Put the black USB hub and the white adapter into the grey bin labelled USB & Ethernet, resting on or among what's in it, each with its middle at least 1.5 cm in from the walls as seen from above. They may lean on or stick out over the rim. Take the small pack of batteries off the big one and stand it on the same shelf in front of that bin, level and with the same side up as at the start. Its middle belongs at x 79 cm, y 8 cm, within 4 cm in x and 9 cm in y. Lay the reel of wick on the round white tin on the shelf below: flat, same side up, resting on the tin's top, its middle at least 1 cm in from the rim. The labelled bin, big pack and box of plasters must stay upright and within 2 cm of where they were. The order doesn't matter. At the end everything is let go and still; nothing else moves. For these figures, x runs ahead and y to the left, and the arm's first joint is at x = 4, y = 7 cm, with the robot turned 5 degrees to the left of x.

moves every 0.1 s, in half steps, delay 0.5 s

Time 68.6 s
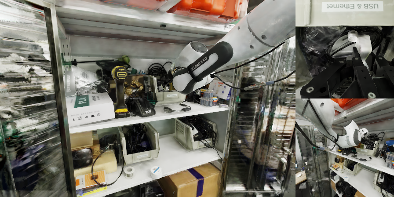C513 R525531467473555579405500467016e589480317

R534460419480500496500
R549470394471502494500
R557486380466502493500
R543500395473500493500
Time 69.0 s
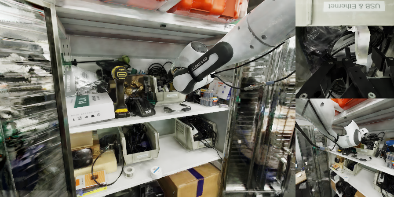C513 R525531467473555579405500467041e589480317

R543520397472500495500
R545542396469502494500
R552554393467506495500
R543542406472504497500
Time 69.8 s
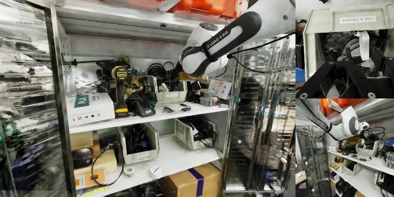C513 R536527452479569569404498473040e598469305

R527528439485538500500
R525530445485548500500
R523528448487550499500
R519524454488552499500
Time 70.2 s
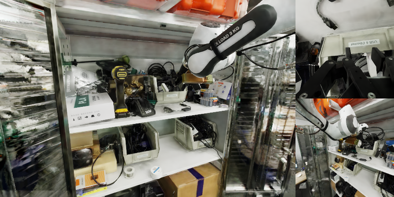C513 R542533444486576563402496483040e601466300

R516518462493554499500
R512514473495554498500
R508516479495554498500
R504518485497556497500
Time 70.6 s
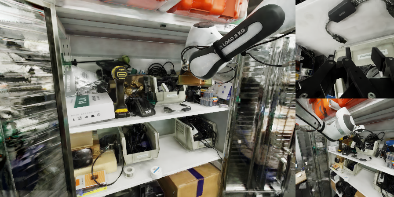C513 R545537438498580560400495503040e601465298

R502518490496556495500
R501518493498556495500
R498516495498554495500
R498516495498554495500
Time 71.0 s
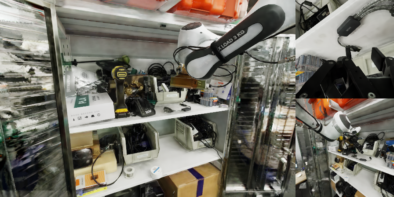C513 R547540434512582556404495527040e599465297

R495516494497554497500
R492514493495540498500
R490512492494524501500
R491508489492512501500
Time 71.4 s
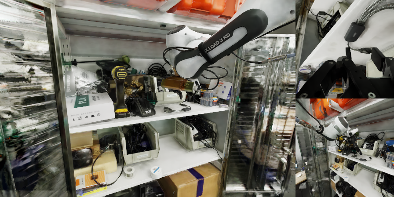C513 R548543432529582549418495557040e593468301

R493506484490506502500
R494506481490504502500
R495508478490502502500
R494506481492500501500
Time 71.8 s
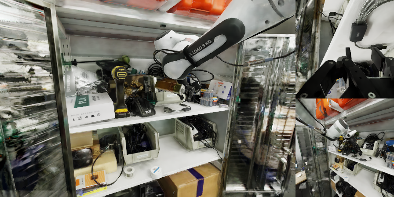C513 R549544433542580543433495574040e586473305

R496506486494498501500
R499502494
hold
hold
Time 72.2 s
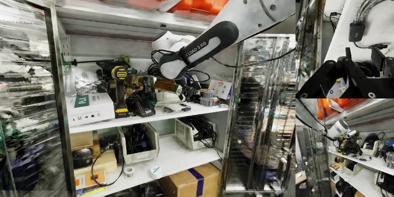C513 R549545433544580541436495577040e584475306

hold
hold
hold
hold
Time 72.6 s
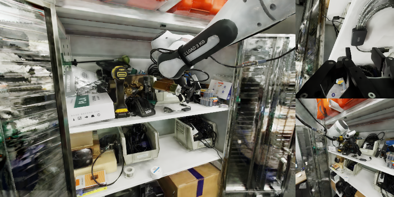C513 R548545431543582539437497577040e584475306

R499516507494500507510
R499532513489498514510
R501530517491498513509
R504534523495498509500
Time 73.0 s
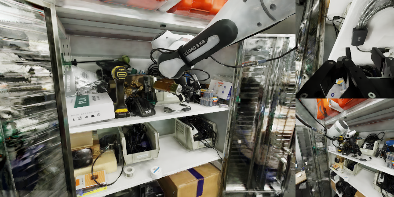C513 R548545431543582538436498577040e584475306

R502536523
R498538521
R497536519
R498532516
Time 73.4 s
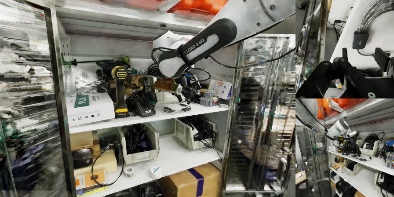C513 R548547431541584535436499577050e584475306

R499530513
R500528511
R500528511
R500528509
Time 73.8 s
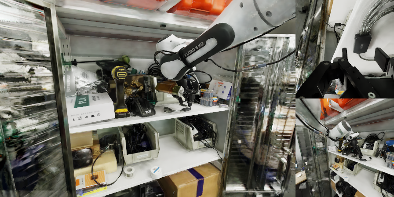C513 R550551433539586533436499577050e584476308

R498524505
R497518503
R496514502
R496512502
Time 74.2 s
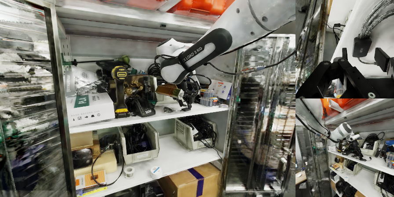C513 R550554434540585533436499577050e583477309

R496512502
R498512501
R499508498
hold
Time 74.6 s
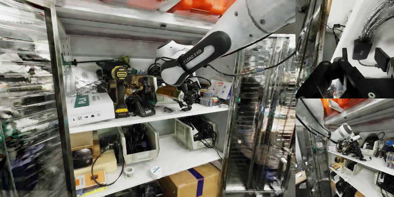C513 R551556435540585534436500577050e583478310

R500498496
R500496496
R500494496
R503496497
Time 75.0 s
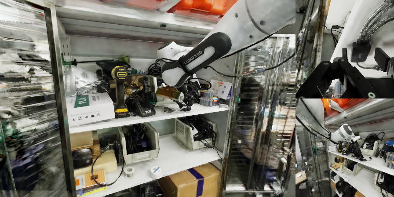C513 R550557435538586534435498576050e583478310

R504496498
hold
hold
hold
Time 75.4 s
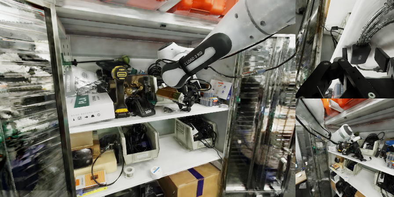C513 R550558435538586534435498576050e583478310

hold
R501500502502500499460
R501500502502500499460
R501500502502500499460
